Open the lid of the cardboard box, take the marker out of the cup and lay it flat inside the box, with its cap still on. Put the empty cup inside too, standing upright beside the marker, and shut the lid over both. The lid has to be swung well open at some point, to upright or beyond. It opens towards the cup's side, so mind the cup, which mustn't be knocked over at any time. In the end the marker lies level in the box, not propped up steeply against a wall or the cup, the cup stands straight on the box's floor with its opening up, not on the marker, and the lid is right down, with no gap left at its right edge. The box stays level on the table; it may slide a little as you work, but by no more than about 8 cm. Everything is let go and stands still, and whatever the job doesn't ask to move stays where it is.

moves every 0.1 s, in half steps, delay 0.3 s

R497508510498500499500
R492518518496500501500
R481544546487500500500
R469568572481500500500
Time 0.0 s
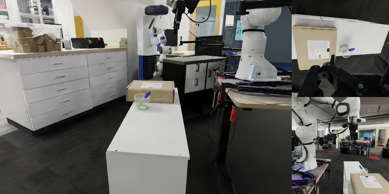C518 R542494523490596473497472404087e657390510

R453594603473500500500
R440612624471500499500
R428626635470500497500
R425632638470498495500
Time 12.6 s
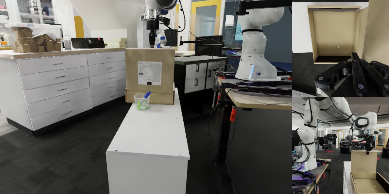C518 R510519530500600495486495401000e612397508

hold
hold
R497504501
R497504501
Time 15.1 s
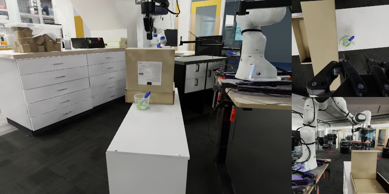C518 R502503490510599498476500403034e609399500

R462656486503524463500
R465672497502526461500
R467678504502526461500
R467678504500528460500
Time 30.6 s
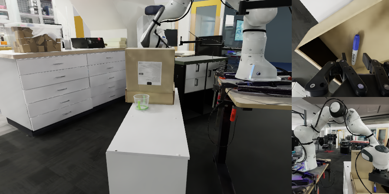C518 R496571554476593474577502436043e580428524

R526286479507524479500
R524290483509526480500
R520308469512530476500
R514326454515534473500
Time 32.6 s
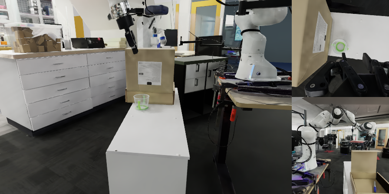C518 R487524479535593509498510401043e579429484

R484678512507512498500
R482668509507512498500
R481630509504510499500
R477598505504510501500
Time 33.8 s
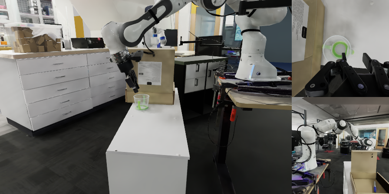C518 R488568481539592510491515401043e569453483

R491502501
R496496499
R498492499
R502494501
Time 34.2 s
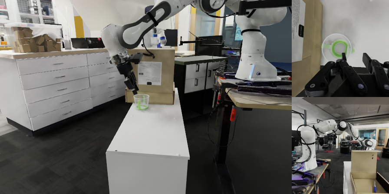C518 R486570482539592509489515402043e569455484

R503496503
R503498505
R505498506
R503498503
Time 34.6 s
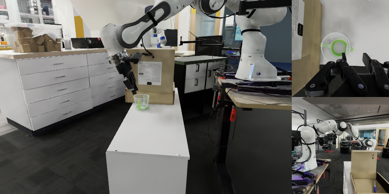C518 R486569482539592509489515402043e568456484

R504498501
hold
hold
hold
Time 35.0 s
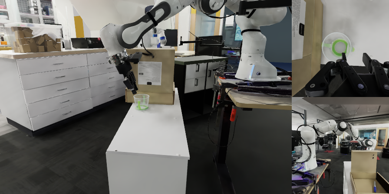C518 R486569482539592510489515402043e568456484

hold
hold
hold
hold
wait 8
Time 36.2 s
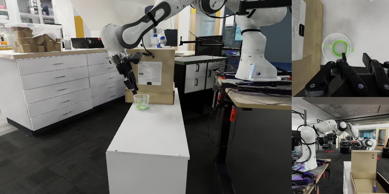C518 R486569482539591510490515402043e569456484

hold
hold
hold
R500510500
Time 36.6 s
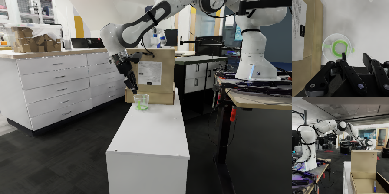C518 R487569482539591510489515402043e569455484

R502518501
R510540501
R516558503
R520572502
R522578503
R518572504
R513562504
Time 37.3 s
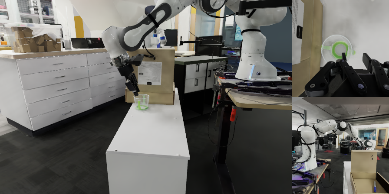C518 R489574482539591510489516402043e569456483

R506546502
R502534501
R496522499
R492518498
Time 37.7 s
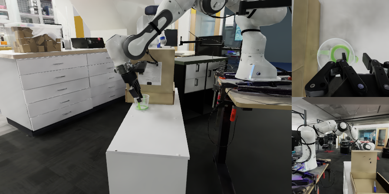C518 R493583483540591511489517402043e569457483

R492514498497500501460
R492514498497500501460
R492514498497500501460
R492514498497500501468
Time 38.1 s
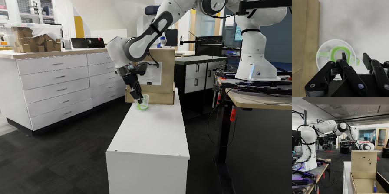C518 R494583484540591511489517402041e569457483

R492514498497500501477
R492514498497500501483
R492514498497500501483
R492514498497500501483
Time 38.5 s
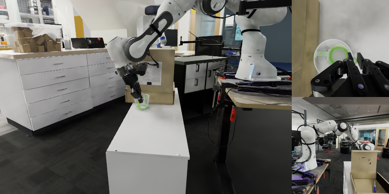C518 R493583484539591511489517402017e569457483

R492514498
R492514498
R492514498
R492514498
R493506496
R494500494
R493480487
R493462483
R493434475
R495408469
R499380462
R506360460
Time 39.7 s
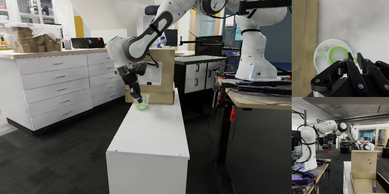C518 R492582482538592511490516402017e569456482

R510372468502504494490
R515392478502504494490
R519426493504504495490
R522452505504502495490
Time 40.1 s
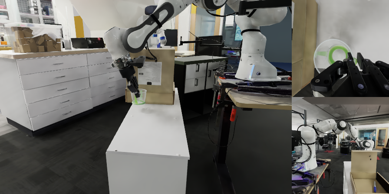C518 R489569476537593509490514401017e570452482

R522468509506502494490
R524472510506502494490
R524472510506502494490
R522472509506502494490
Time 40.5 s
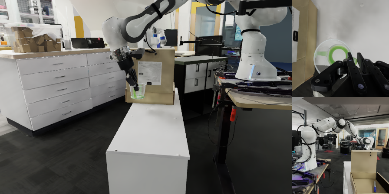C518 R488564474537593509490513401017e571448481

R518472508506502495490
R513476506
R509482505
R507492504
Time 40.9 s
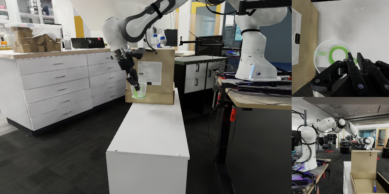C518 R490562475539592509490515402017e572447481

R503500503
R501504503
R498506499
R496504499
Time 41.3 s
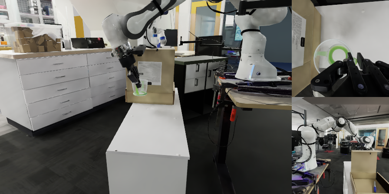C518 R492559475539591511489516402017e573445481

R494504498
R494504498
R494504498
R494504498
R494504498
R494502498
R492488498499502502490
R493474496499506502490
R490432493499514502490
R487390489500522500490
R487342488499532497490
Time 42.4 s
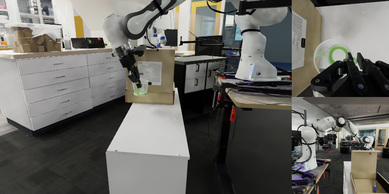C518 R491559475539591511488516402017e573443481

R488308484499538497490
R487294481496542499490
R488292477492544498490
R489300482492546498490
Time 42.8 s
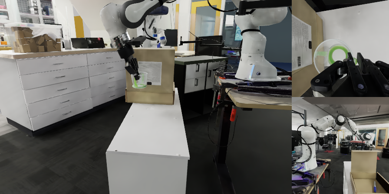C518 R489542475539592509477519405017e575439482

R490310486493546496490
R500340519493552496490
R510364547492556498490
R529402599492564498490
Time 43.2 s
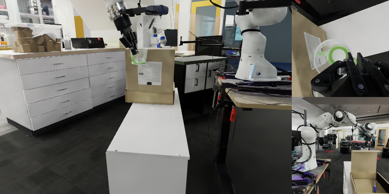C518 R487510473539592501456519412017e578430486

R550426635492572498490
R571450659491578495490
R584466667490580499490
R589486664487580500490
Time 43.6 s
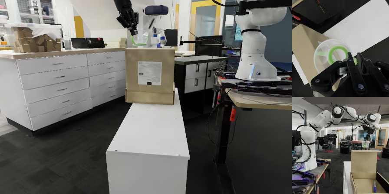C518 R487493487536593492432520429017e581423493

R592502659487580502490
R592518653489580503490
R589530650490578505490
R579550634490572505490
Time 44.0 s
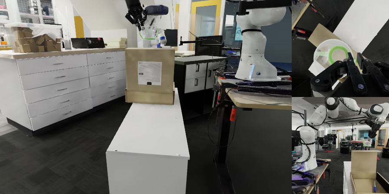C518 R497489518531593480410521462017e590411503

R570564618490564505490
R549602578490550505490
R530632545492536506490
R512668510492522504490
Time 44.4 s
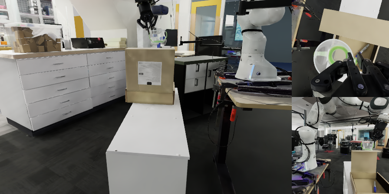C518 R511497547520593470402520499017e598405510

R499692491495512503490
R490710484495506503490
R487718488494502505490
R487718494494500505490
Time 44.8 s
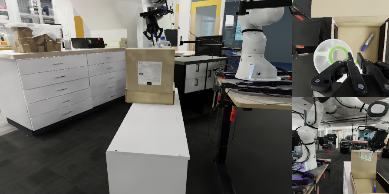C518 R515517551515593467403520511017e596407512

R487716500494500505490
R485702501494500505490
R482690503494500506490
R475654505494500506490
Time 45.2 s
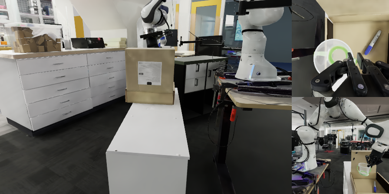C518 R515549549516593467403520512017e585418512

R471626506494500506490
R470588507494500506490
R469562505493500508490
R471540506493500508490
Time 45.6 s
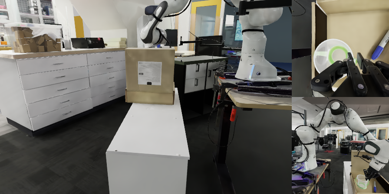C518 R517575548517593467403521512017e575431513

R473526504493502508490
R476516503493502508490
R479512502493502508490
R479510502493502508526
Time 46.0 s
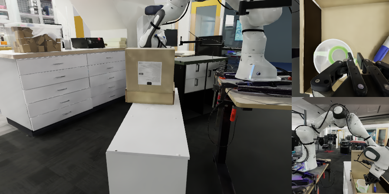C518 R516582548517593467403521511017e572437515

R480510502493502508526
R480510502494502506526
R484510503494500505519
R491508501497500503510
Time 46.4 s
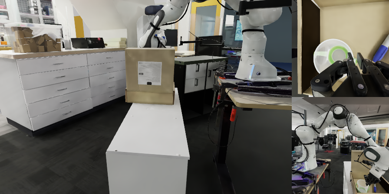C518 R515582548516593467403520511024e572438515

R496506499
R499502497
hold
R501498496
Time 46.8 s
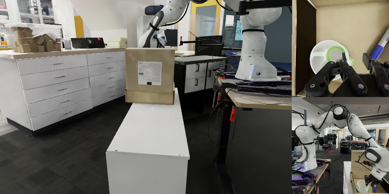C518 R513583549513593465402518512043e571439517

R503496499
R503498499
R503498499
R503498499
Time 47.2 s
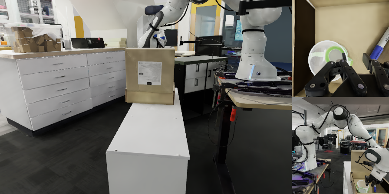C518 R513583549513593464402518511043e571440517

R503498499
R503498499
R503498499
R503498499
R503498499
R503498499
R503498499
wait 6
R501490504
R500484506
R498462512
R495442517
R495404515
R498374512504500499500
R505336497509500499487
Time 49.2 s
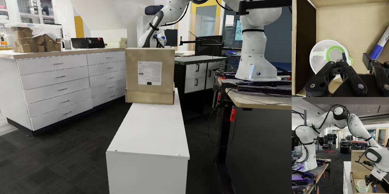C518 R513581550513593465402518511043e572438516

R517310480511500497487
R528292465513498498489
R535282455515498499500
R539284449515500499500
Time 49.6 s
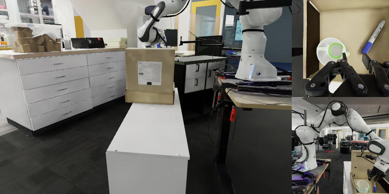C518 R510562553513594468402518512032e578427514

R540288446515500499500
R532312424517500499500
R524334405521500500500
R508374368525500502500
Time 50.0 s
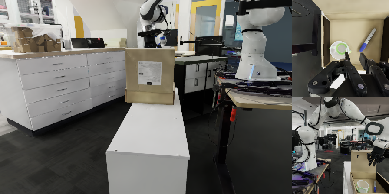C518 R511529547514596476402518512030e593410508

R496406339529498501500
R488446320529498501500
R482472312529498501500
R480510332525498502500
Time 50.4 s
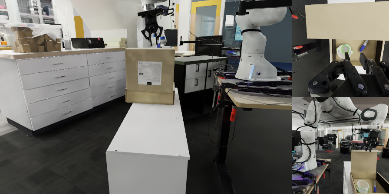C518 R511505527515598488402516514030e608399504

R478536359522498503500
R478568416516498503500
R479594462513500504500
R484600518509500505500
